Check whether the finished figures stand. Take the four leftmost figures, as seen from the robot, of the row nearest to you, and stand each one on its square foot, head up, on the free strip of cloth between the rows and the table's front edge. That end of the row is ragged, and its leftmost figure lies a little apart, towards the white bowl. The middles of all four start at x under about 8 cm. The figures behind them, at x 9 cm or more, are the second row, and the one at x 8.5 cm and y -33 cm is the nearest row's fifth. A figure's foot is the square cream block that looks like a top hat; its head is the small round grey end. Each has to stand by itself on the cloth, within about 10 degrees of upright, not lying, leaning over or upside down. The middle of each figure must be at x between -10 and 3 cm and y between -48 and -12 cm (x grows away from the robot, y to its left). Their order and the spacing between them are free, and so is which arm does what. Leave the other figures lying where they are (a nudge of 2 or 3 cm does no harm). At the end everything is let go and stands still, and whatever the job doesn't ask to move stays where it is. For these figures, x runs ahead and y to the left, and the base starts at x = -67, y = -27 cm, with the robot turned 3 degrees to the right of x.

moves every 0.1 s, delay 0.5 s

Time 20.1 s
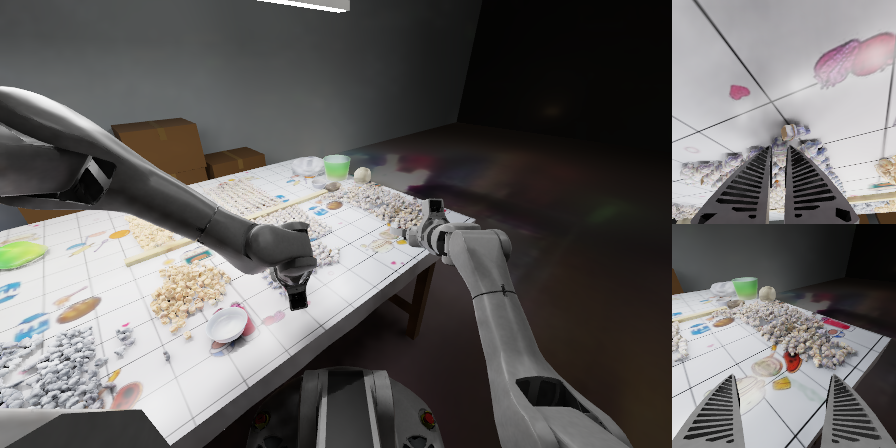C531 R561617437499547588600502500120e551591282 L466636399483576563404500474019e426511323 E500530

L502490501501499499500
L504484503502498498500
L512479507506491488500e497495499
L519477509510484480500e494504499
L526480512513476468500
L530488509514471459500
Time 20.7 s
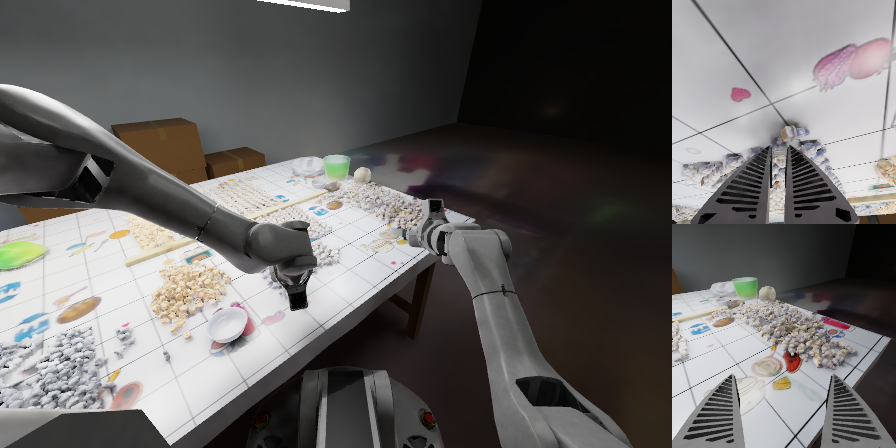C531 R561617437499547588600502500120e551591282 L466636398483577562404500474019e426510323 E500530

L525499505511469454500
L525507502508470452500
L521516499503471451500
L522524495500473450500
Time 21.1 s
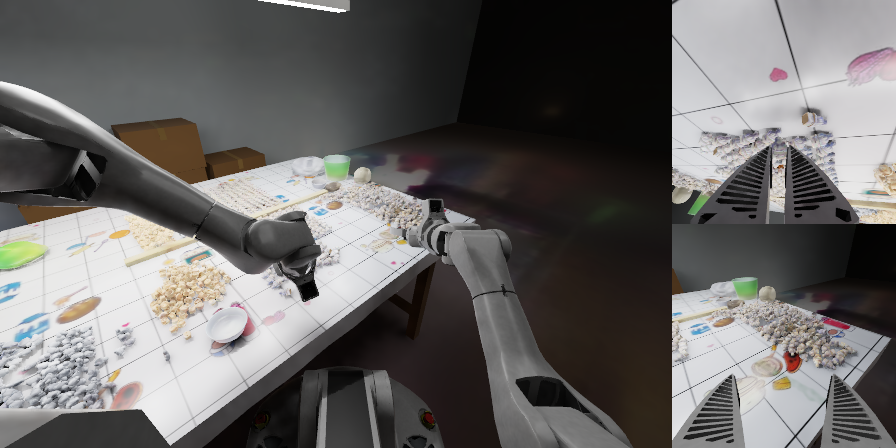C531 R561617437499547588600502500120e551591282 L473627401489573567411523460019e424512322 E500530

L524529494496474448500e496612434
L528534492493475444500e513611423
L530537493489475439500e525603415
L528541492486476436500e537589413
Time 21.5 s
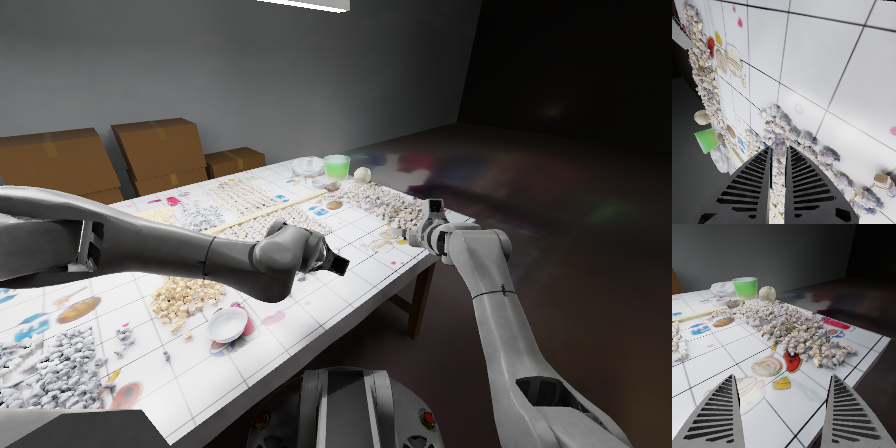C531 R561617437499547588600502500120e551591281 L488619407507562578468575443018e416536316 E500530

L521541490484479441500e538566424
L518539487484485451500
L512523492489491468500
L505514496493494481500
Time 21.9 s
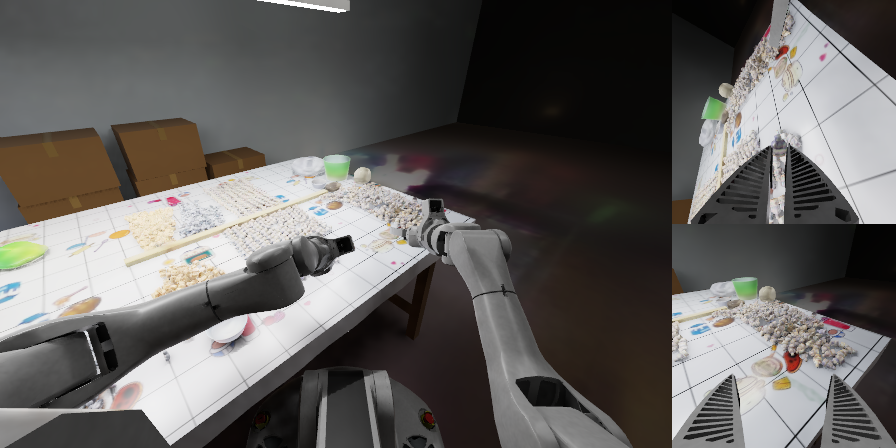C531 R561617437499547588600502500120e551591281 L498619411522553582537573443018e414570297 E500530

L502508497496498491500
L500505498
L498503500
L497502501
